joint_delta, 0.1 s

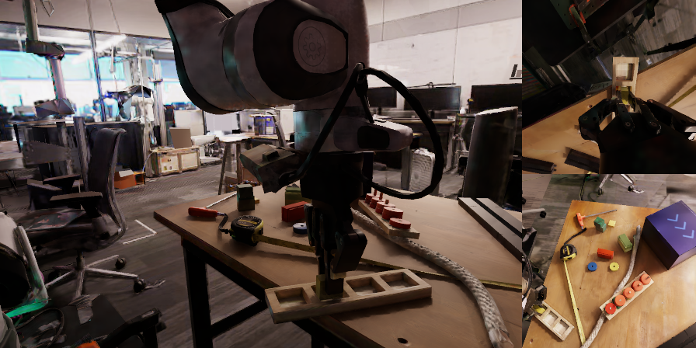R joints 14 -7 -26 -159 -12 152 28, 376 -73 32, 0 0 -100, 49 87 0, 15. Camera 64 -311 258, 63 75 -22, 76 -65 -3

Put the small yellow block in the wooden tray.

R504514497501513510486485
